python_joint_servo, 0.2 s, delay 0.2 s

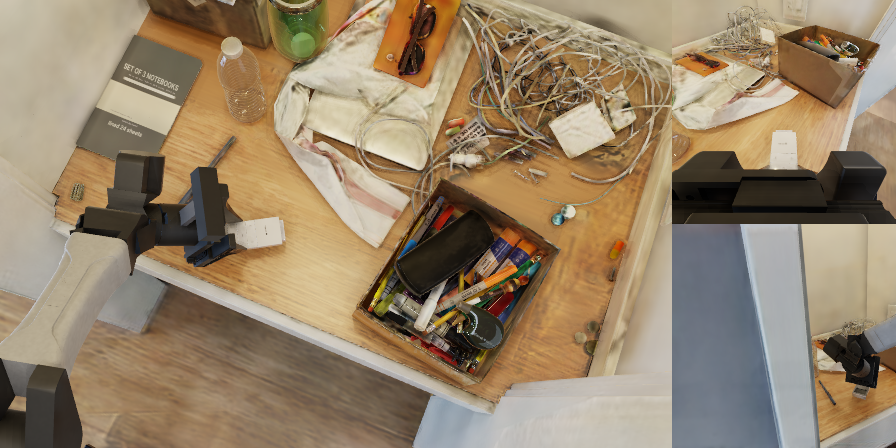R joints 18 131 96 -31 50 60, 502 52 51, 48 -65 -59, -80 -60 0, 40. Camera 360 -186 1007, 23 11 -97, 45 -89 0
arm.servo_j([0.313, 2.292, 1.669, -0.535, 0.873, 1.043])
arm.gripper.move(0.040)

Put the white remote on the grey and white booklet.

arm.servo_j([0.367, 2.195, 1.599, -0.237, 0.648, 0.689])
arm.gripper.move(0.029)
